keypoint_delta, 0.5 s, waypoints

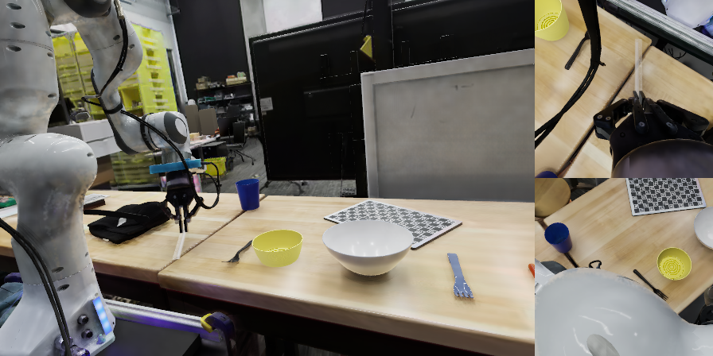R -281 332 894, 5 89 -46, -99 -1 -12, 9. Camera 371, -3 23 97, 99 13 0

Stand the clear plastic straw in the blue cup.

R585339561475527632492527634
